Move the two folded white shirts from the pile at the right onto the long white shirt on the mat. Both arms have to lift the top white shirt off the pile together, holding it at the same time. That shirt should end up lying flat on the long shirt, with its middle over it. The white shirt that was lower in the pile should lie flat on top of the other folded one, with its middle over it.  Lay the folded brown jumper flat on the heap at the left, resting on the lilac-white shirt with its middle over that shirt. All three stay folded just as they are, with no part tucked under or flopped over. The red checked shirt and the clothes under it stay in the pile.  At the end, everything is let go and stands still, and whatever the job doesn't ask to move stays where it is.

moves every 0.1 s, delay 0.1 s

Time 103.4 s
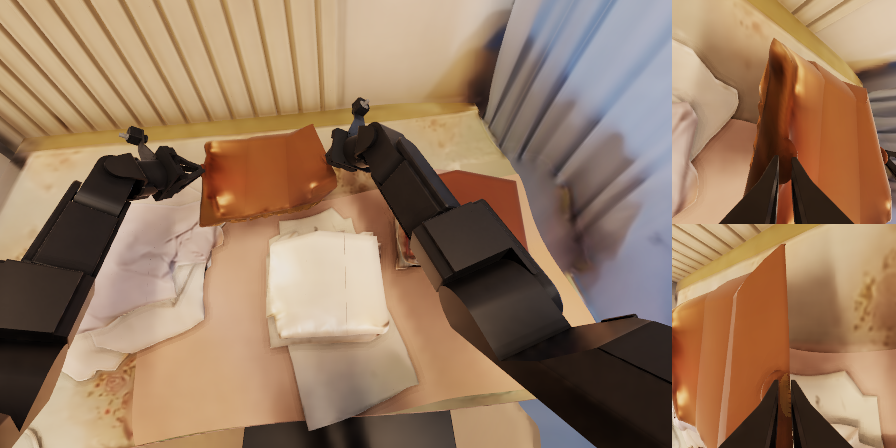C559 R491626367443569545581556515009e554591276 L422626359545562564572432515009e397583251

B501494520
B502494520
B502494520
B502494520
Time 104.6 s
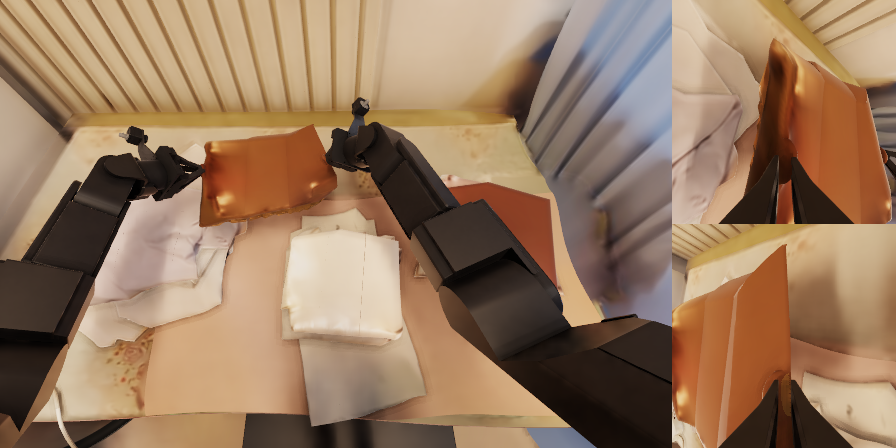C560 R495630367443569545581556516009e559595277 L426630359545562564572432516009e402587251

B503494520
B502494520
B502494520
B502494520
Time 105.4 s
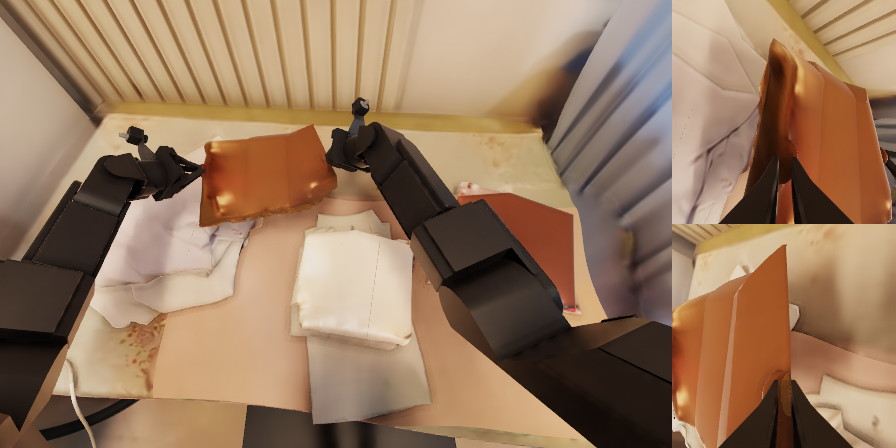C559 R491626368443569545581556516009e555590278 L422625360545562564572432516009e398582252

B503493520
B503493520
B503493520
B502494520
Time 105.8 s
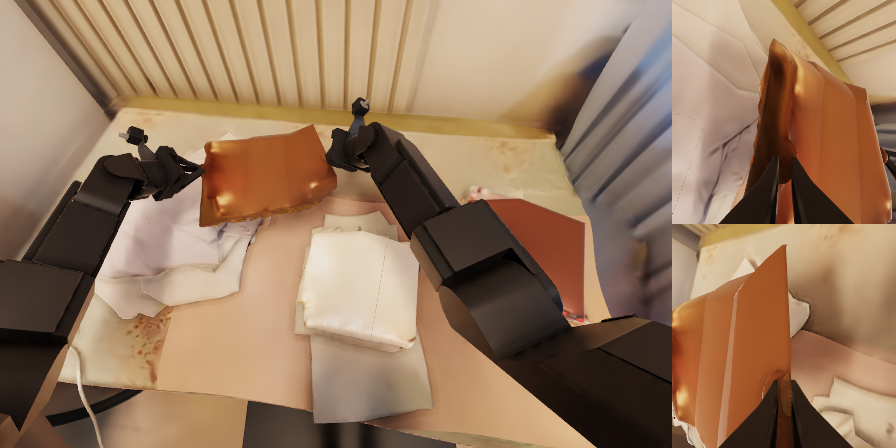C559 R491626368443569545581556516009e555590278 L422625360545562564572432516009e398582252

B502494520
B502494520
B502494520
B502494520
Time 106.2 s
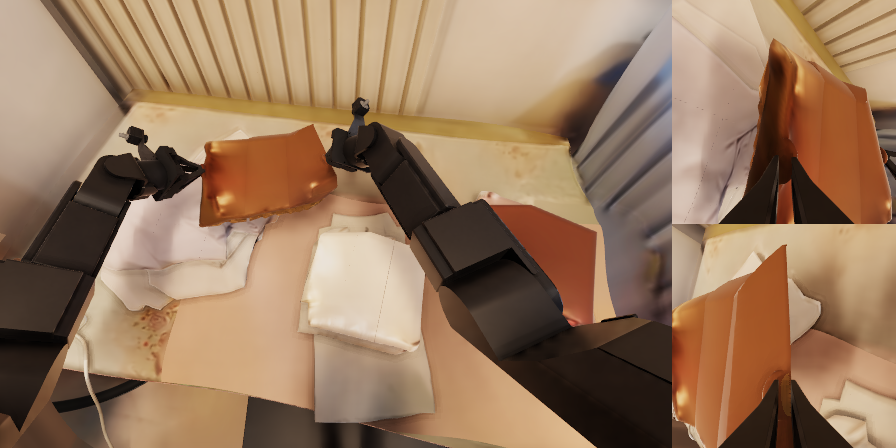C560 R490626367443569545581556516009e553591277 L421626359545562564572432515009e396583251

B502494520
B502494520
B502494520
B502493520
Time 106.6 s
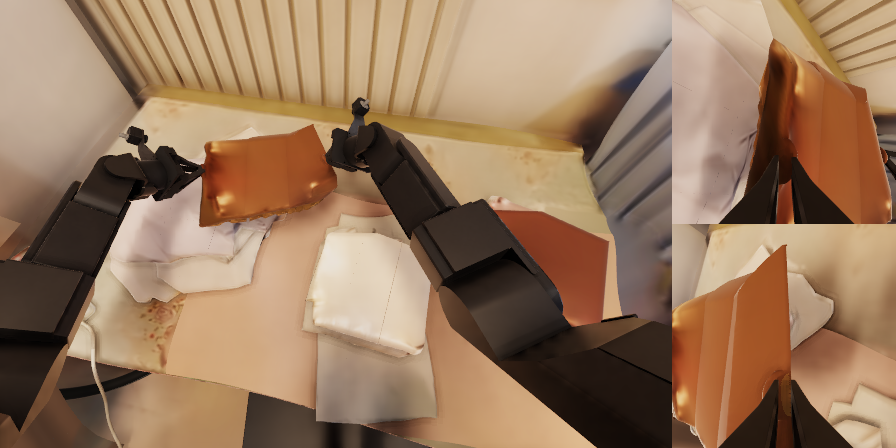C560 R490626367443569545581556516009e553591277 L421626359545562564572432515009e396583251

B502493520
B502493520
B502494520
B503494520
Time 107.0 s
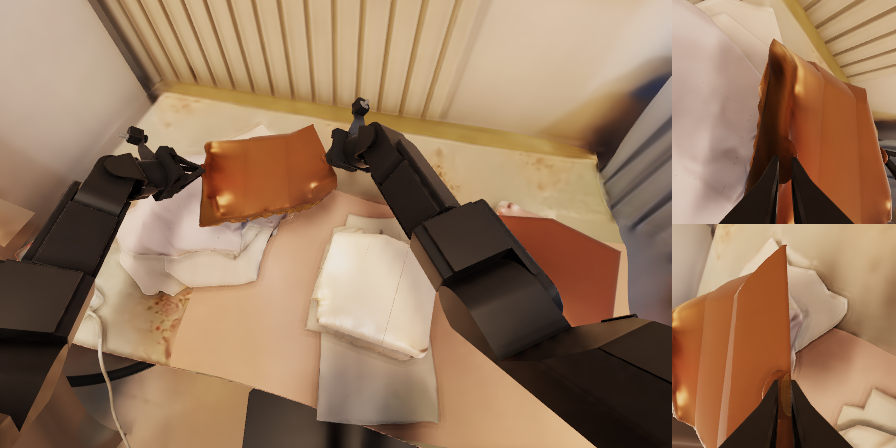C560 R490626367443569545581556516009e553591277 L421626359545562564572432515009e396583252

B503494520
B502494520
B502494520
B502494520
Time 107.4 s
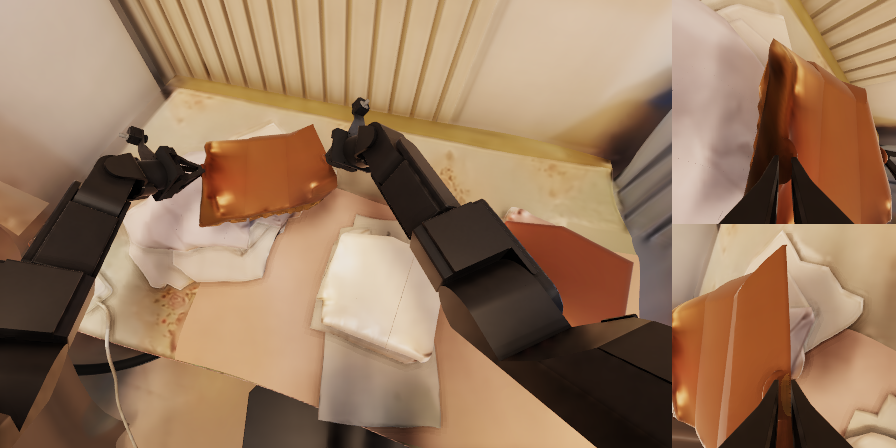C559 R493625367443569545581556516009e556590276 L423625359545562564572432515009e399582251

B502493520
B502493520
B502493520
B502493520
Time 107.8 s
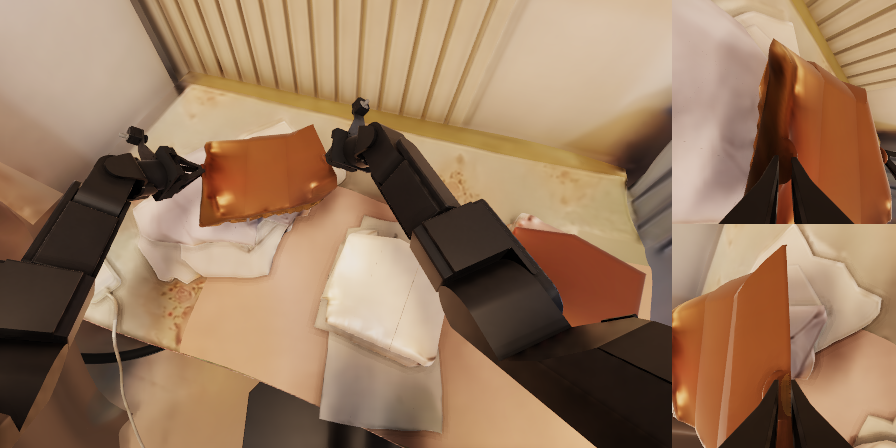C559 R492625367443569545581556516009e555590277 L423625358545562564572432516009e399582251

B502494520
B502494520
B502494520
B502494520
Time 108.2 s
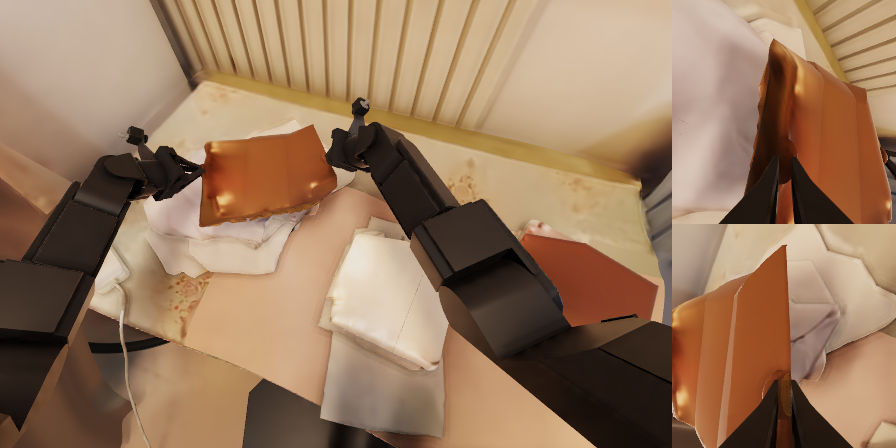C559 R492625367443569545581556516009e555590277 L423625358545562564572432516009e399582251

B502494520
B502493520
B502493520
B502493520
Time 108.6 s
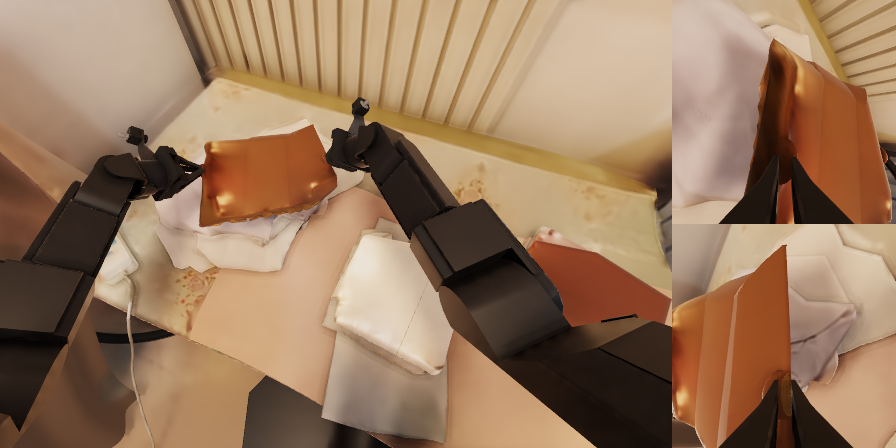C559 R494627370443569545581556516009e557592279 L425627361545562564572432516009e401583253

B502493520
B502494520
B502494520
B502494520
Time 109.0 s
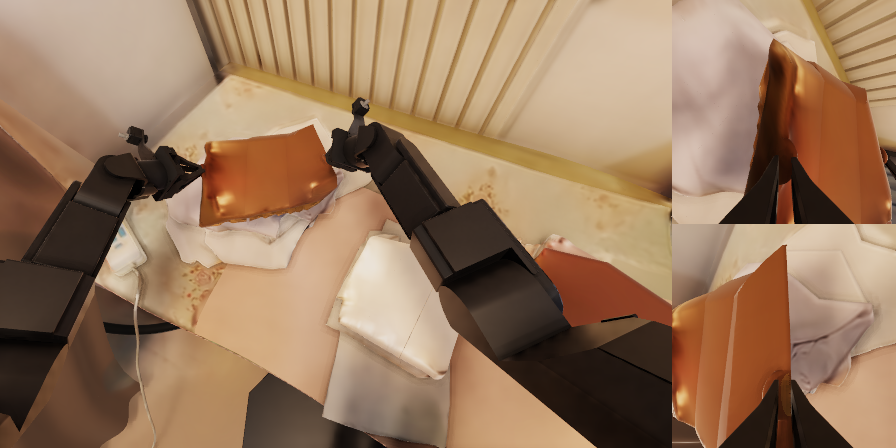C559 R494627370443569545581556516009e557592279 L425627361545562564572432516009e401583253

B502494520
B502493520
B501493520
B501493520
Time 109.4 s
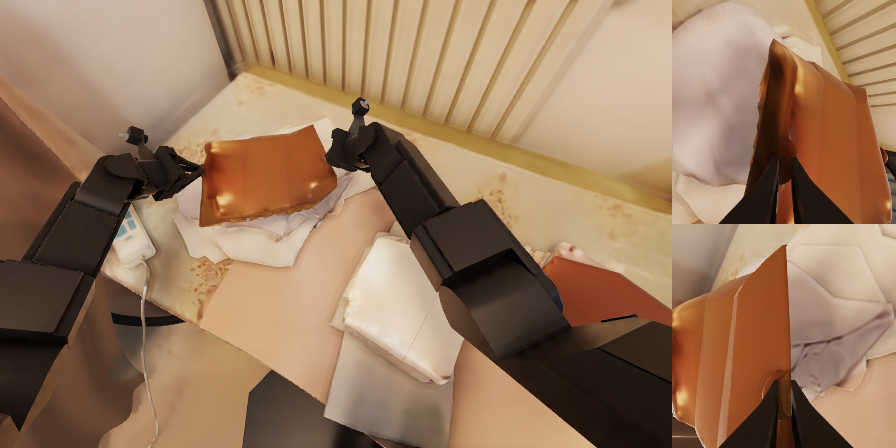C559 R494627370443569545581556516009e557592279 L425627361545562564572432516009e401583253

B502493520
B502494520
B502495514
B501497508
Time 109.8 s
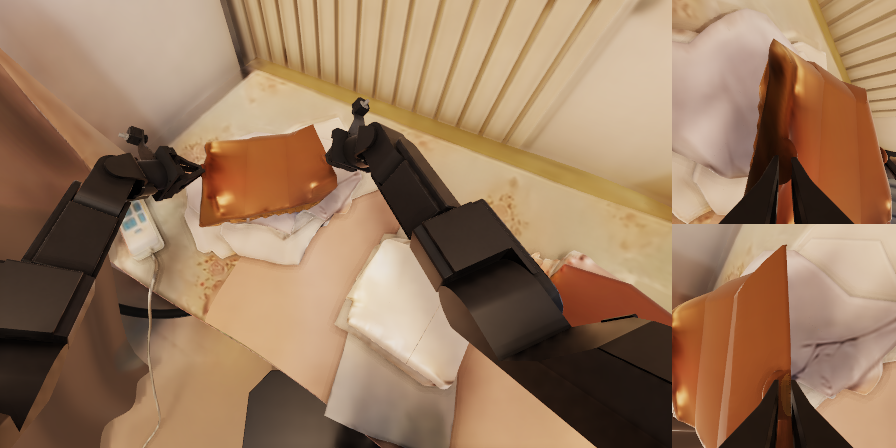C559 R492627369443569545581556516009e556592279 L423627360545562564571432516009e400584253

hold
hold
hold
hold
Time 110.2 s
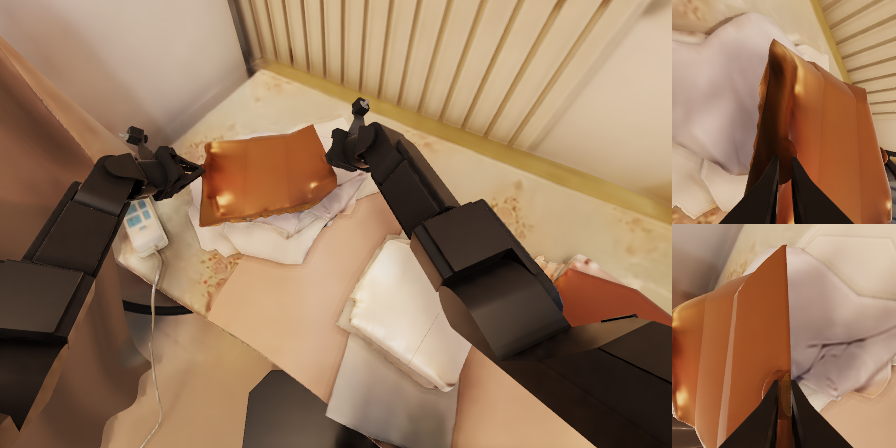C559 R494626367443569545581556515009e557591276 L425626359545562564572432515009e400583251

hold
R501512501 L502512500
R502525501 L502525501
R504539499 L503539500
R505541500 L508543501497500498492
R506530502497501499492 L512529504
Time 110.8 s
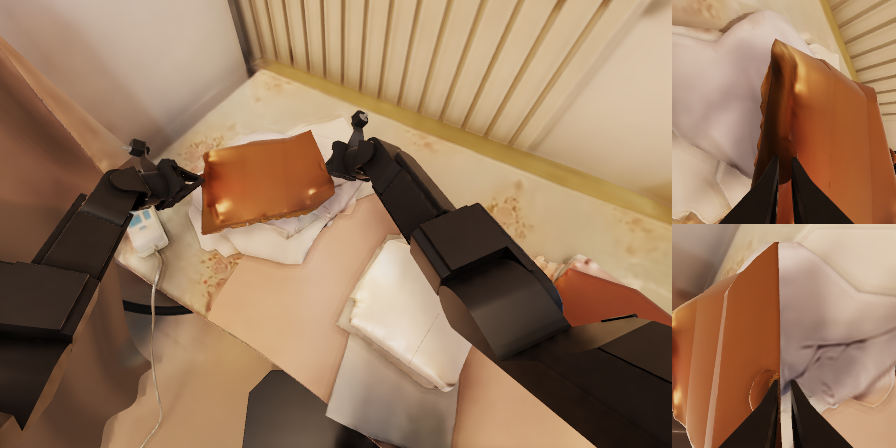C559 R494636367443567546580557517009e557591276 L422635358544562564573433515009e401583252

R505524503 L509526504
R502520505 L507523505
R502518503 L506522504
R503518501e500488514 L506520502
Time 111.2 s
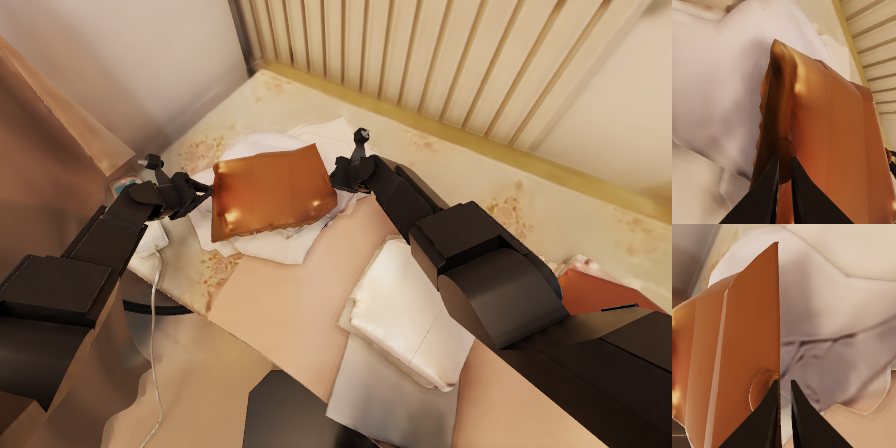C559 R496646367443568546581557516009e556588279 L423645358545562564572432515009e405584257

R503516501e500487514 L507516503
R504516501 L511515503
R506514499 L515512503
R505513498497501498492 L515509502
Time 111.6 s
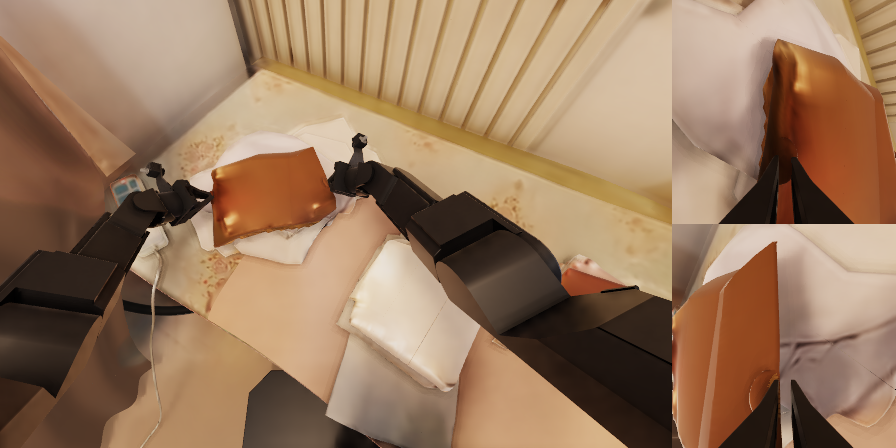C559 R495650368442567546580557517009e556585283 L421651358544563564572433516009e407583260

R503512498 L513509502
R502511498 L513510503
R501510499 L513510502
R500510499 L513510502
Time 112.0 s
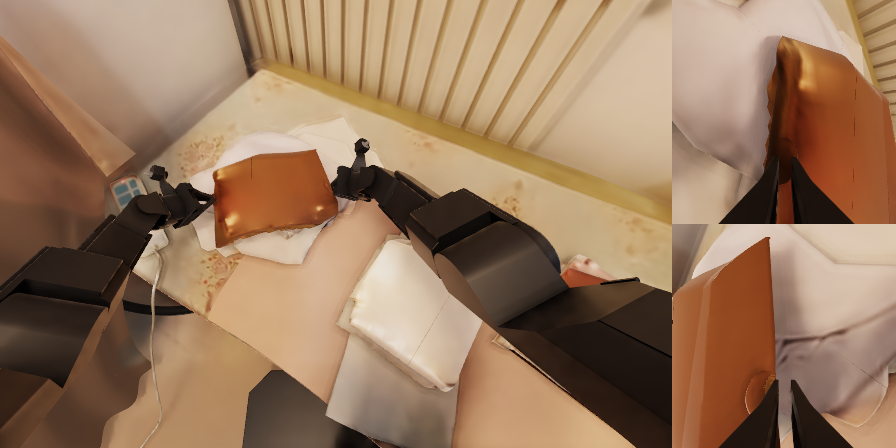C559 R497654368443568546581557515009e555582286 L421654358544562564572433516009e408582263

R499509498 L513508502
R499506497498500499514 L513506502499501499514
R499504497499500500514 L514504502499501499514
R498503497499499500512 L515503502499501499512
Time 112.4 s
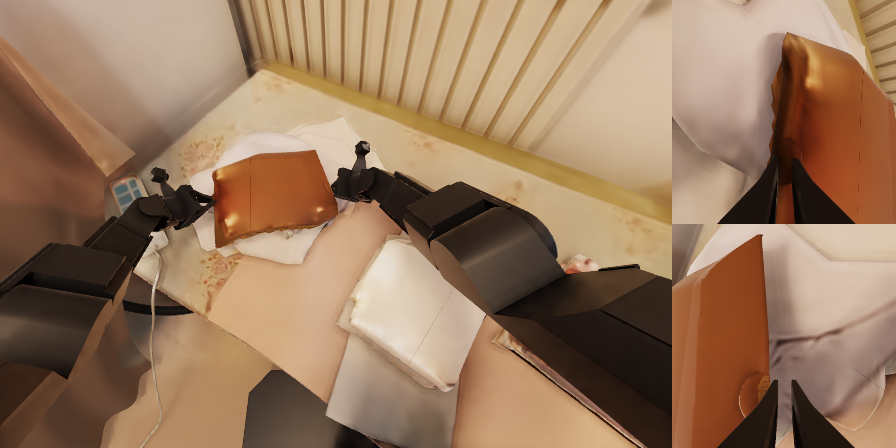C559 R497656368444568547581557515014e553580288 L421655358544563564572433516015e409582265

R498502497 L517501503
R497499499 L518500503501502498500
R495497500 L515500503
R495497500 L509499502
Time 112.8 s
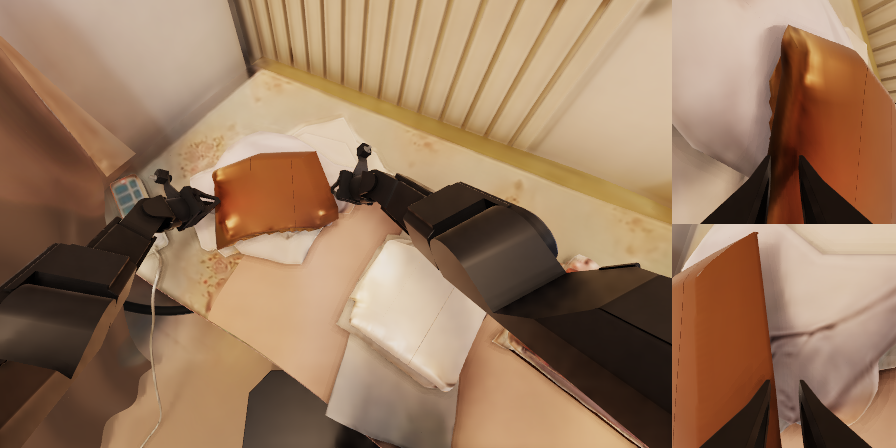C559 R498657367444569546581557514021e553579289 L423656358545563564572432516021e410582265

R495497500 L504499502
R496498500 L504499501
R497499499 L503499501
R497499499 L503499501
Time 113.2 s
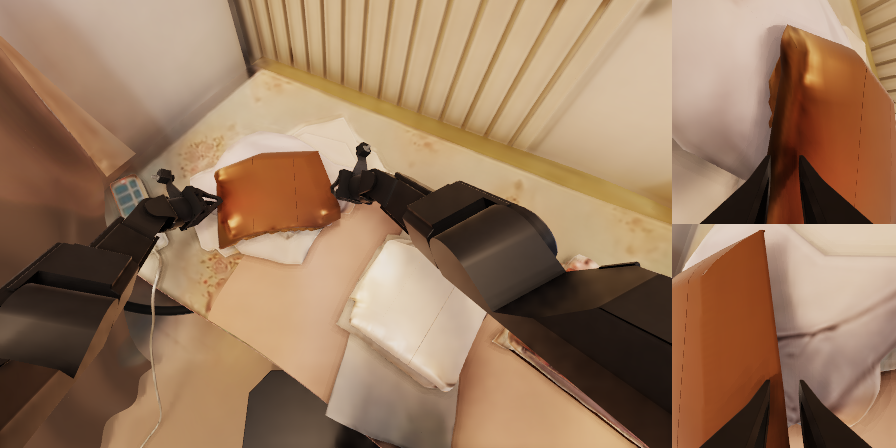C559 R498657368444569546581556514021e553579289 L424656359545563564572432516021e410582265

R497499499 L503499501
R498500499 L503499501
R498500499 L503499501
R497499499 L503499501
R497499499 L503499501
R498499499 L502499500
R497499500 L502500500
R497498500
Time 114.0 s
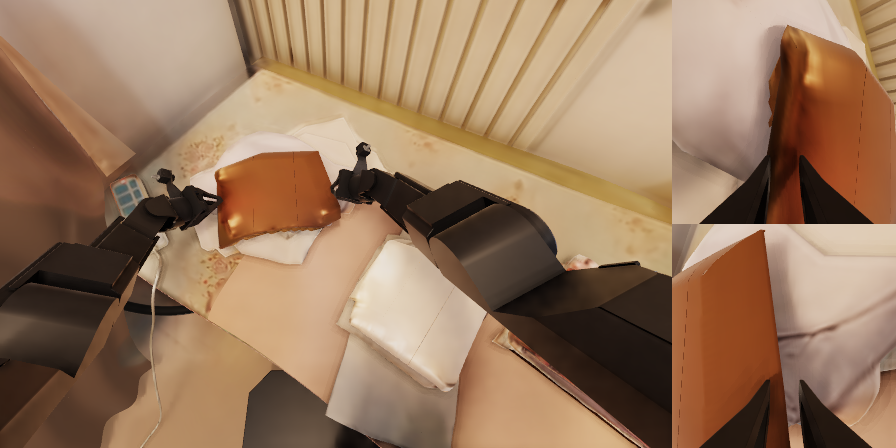C559 R498657368444569546581556514021e553579289 L424656359545562564572432516022e410582265

R498499499
R498499499
R498497501
R503486497 L498488495
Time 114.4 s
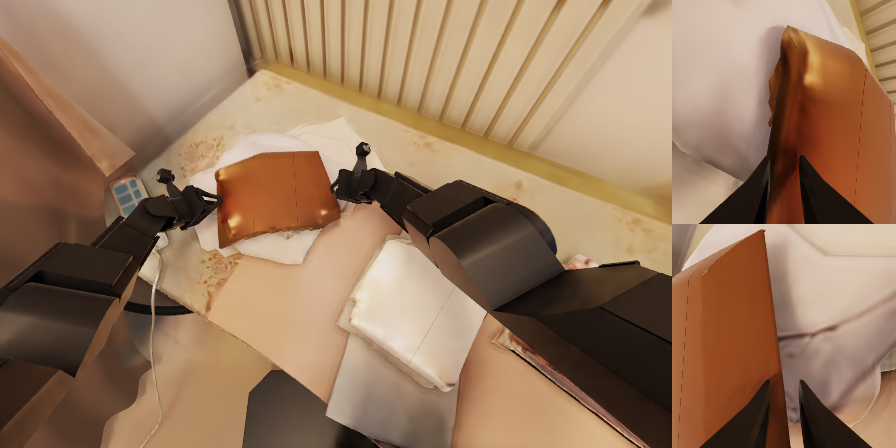C559 R498657368444569546582556514021e553580288 L424656359545562564572432516022e410583264

R507474493 L494477489
R509458489504500503500 L498458484503502500500
R512448490504502502500 L497450481
R513443497506502501500 L499444485504501501500
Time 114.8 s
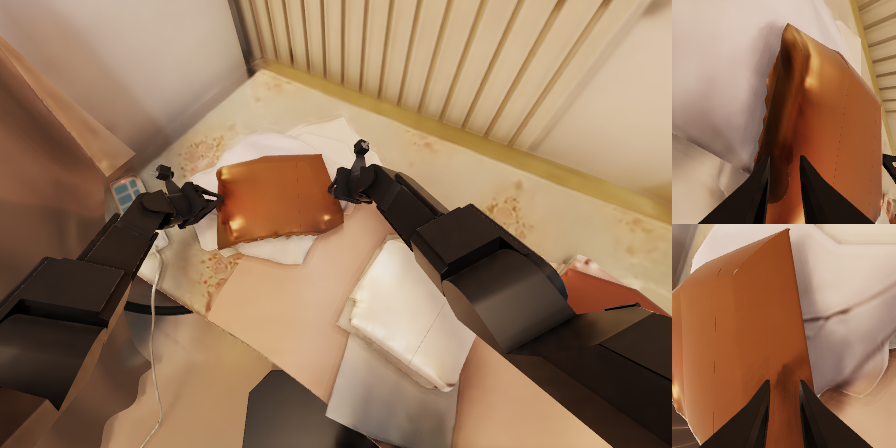C559 R495649361443571541581557514021e558589278 L428649355546564561571432518022e407585256

R518448501506502500500 L490445488505499502500
R527473505504503497500 L483466491503499503500
R526495506502504497500 L482486493502499503500
R526512502499504497500 L479500494499497502500
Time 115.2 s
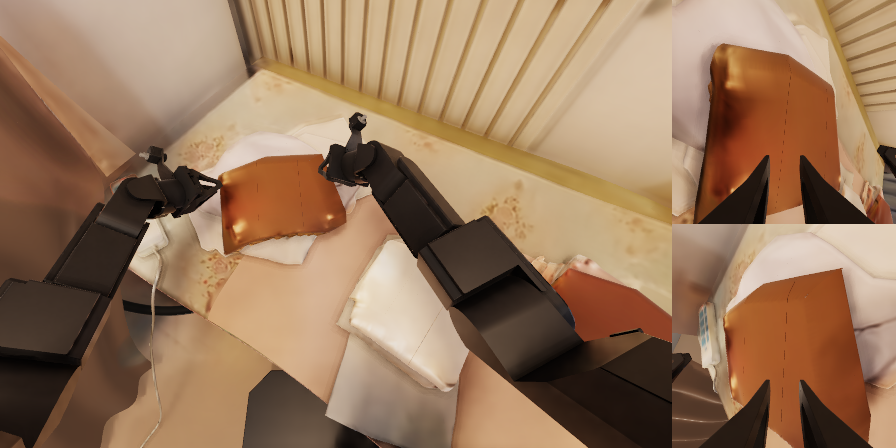C559 R492629360440566545578559519022e561594272 L433633353548561563571430513022e403586247

R526514502498503496500 L477502493498497502500
R526513503498504496500 L478502493499497502500
R526511505499504496500 L478502494499497502500
R521509504499503497500 L481501495499498502500
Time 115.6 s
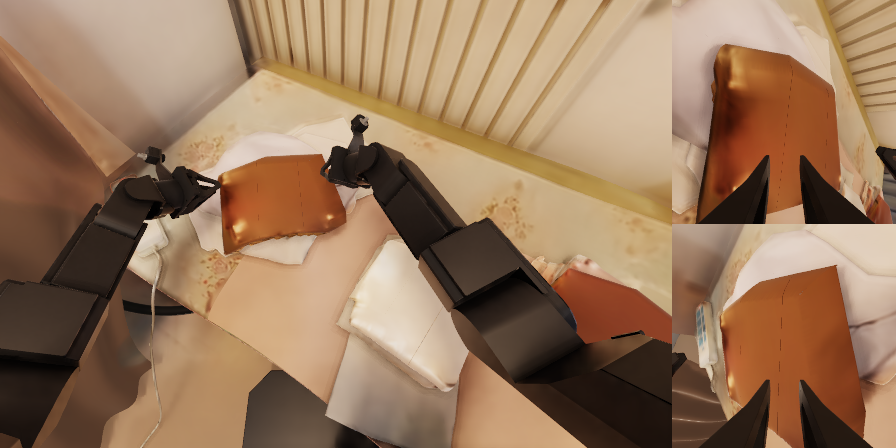C559 R494630360441567545579558517022e561594271 L431633352548561563571431514022e402586246

R512506501 L489499498
R505504499 L495500499
R502503499 L498501499
R502502500 L498501499
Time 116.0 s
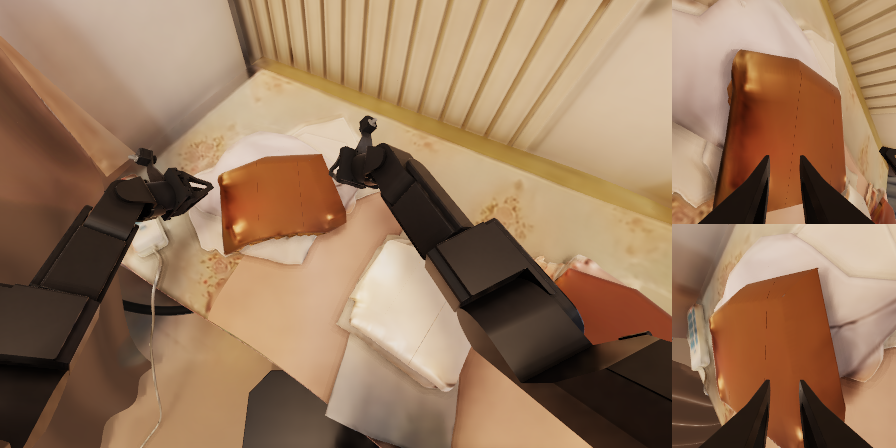C559 R498632361443568546581557516022e563594271 L428633351546562564571432515022e401585245

hold
hold
hold
hold
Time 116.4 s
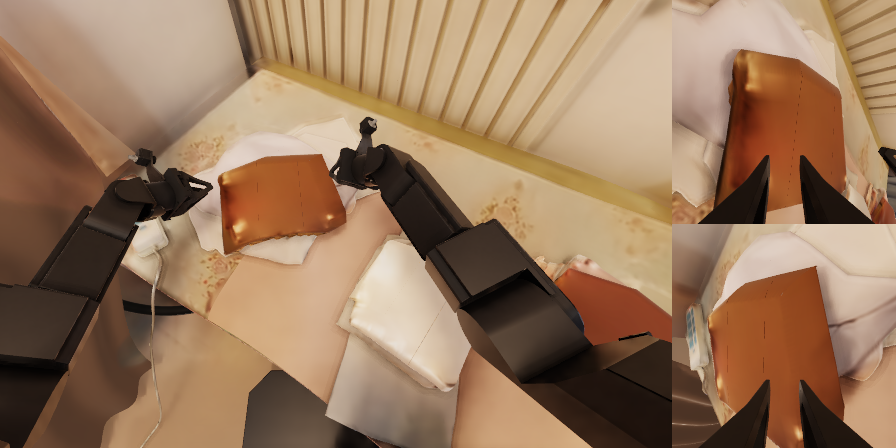C559 R498633360443569546581557515022e563594271 L427633351546562564571432515022e401585245

hold
hold
hold
hold
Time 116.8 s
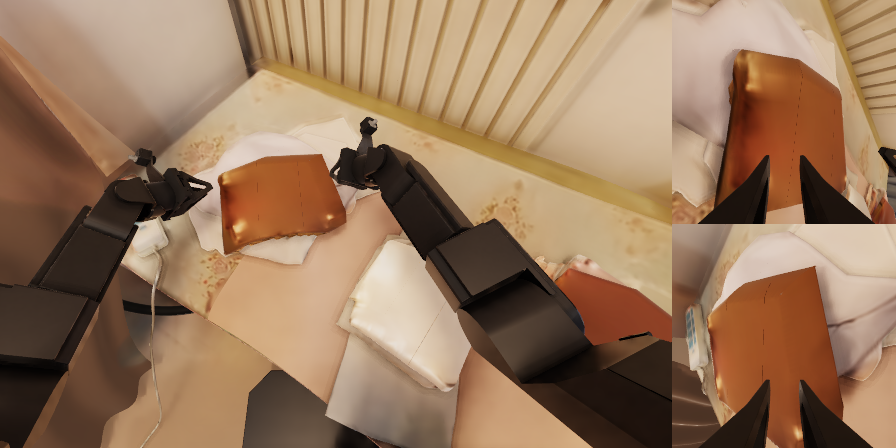C559 R498633360443569546581557515022e563594271 L427633351546562564571432515022e401585245

hold
hold
hold
hold
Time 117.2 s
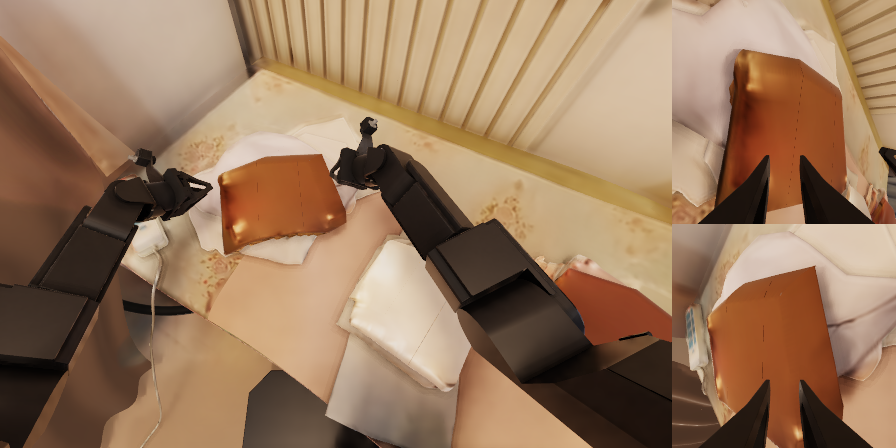C559 R498633360443569546581557515022e563594271 L427633351546562564571432515022e401585245

hold
hold
hold
hold
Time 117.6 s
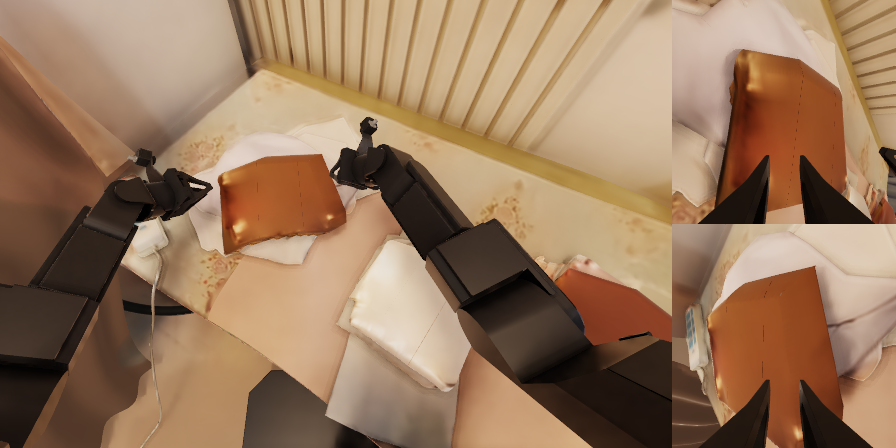C559 R498633360443569546581557515022e563594271 L427633351546562564571432515022e401585245

done
